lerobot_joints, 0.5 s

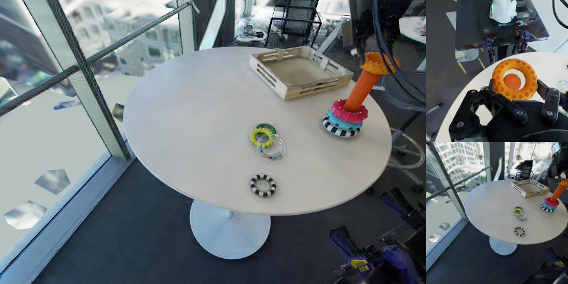R joints -6 34 -6 -77 2 70 -1, 516 -94 211, -64 11 -76, 17 99 0, 83. Camera 276 493 443, 60 -33 -73, -48 -88 1
{"j1.pos": -6.0, "j2.pos": 34.2, "j3.pos": -5.9, "j4.pos": -76.8, "j5.pos": 2.1, "j6.pos": 70.3, "j7.pos": -1.2, "grip.pos": 94}

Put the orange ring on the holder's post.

{"j1.pos": -6.0, "j2.pos": 35.3, "j3.pos": -5.8, "j4.pos": -79.3, "j5.pos": 2.2, "j6.pos": 74.4, "j7.pos": -1.3, "grip.pos": 49}
